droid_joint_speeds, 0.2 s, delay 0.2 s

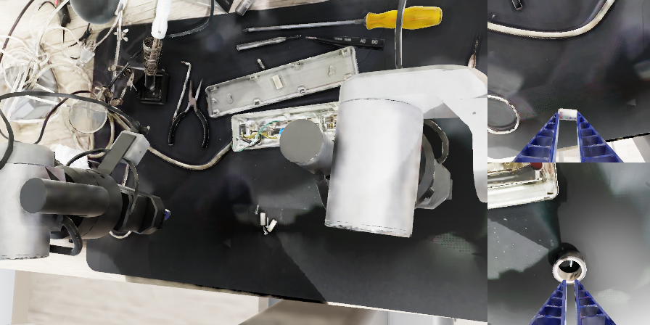R joints -59 -60 82 -127 -58 73 -2, 207 -172 51, 0 0 -100, -5 -100 0, 11. L joints -47 69 -76 -139 51 78 17, 168 201 65, 0 -1 -100, -24 -97 0, 22. Camera 179 -209 696, 10 38 -92, 3 -92 -38

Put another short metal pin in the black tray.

[-0.08, 0.41, 0.01, 0.07, 0.05, 0.21, 0.21, 0.90, 0.30, 0.61, 0.16, 0.02, 0.13, -0.51, 0.24, 0.86]
